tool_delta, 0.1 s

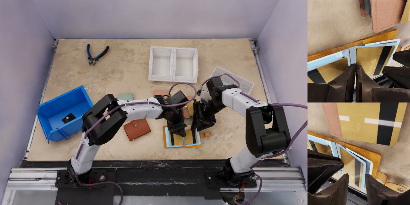R 187 919 375, -44 90 -5, 89 45 5, 25. L 133 941 357, 46 89 1, 89 -46 4, 0. Camera 959, 0 88 48, 100 0 0

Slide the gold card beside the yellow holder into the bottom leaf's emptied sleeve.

R499495496517500498499 L499497503502500500500
